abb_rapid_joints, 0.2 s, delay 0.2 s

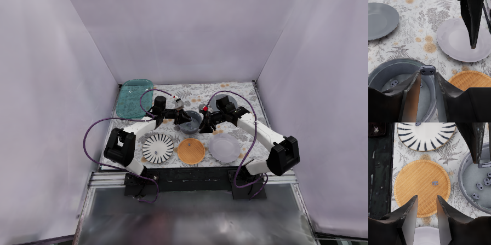R joints 28 80 63 -35 -54 -33, 220 -42 196, -7 88 -48, 98 -3 -19, 27. L joints -24 90 53 13 62 18, 300 16 185, 4 -98 -20, -100 -6 6, 20. Camera -179 38 941, 51 1 -86, -2 -100 -2
T_ROB_R: MoveAbsJ [28.2,79.7,62.5,-34.7,-53.8,-33.4], vmax, fine, tool0;
T_ROB_R: g_MoveTo 26.6;
T_ROB_L: MoveAbsJ [-24.0,90.0,53.4,12.6,61.8,18.2], vmax, fine, tool0;
T_ROB_L: g_MoveTo 20.5;

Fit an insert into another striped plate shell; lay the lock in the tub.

T_ROB_R: MoveAbsJ [33.5,82.3,74.2,-57.0,-37.0,-43.1], vmax, fine, tool0;
T_ROB_R: g_MoveTo 26.5;
T_ROB_L: MoveAbsJ [-26.9,104.5,75.1,-21.1,49.9,39.7], vmax, fine, tool0;
T_ROB_L: g_MoveTo 0.0;
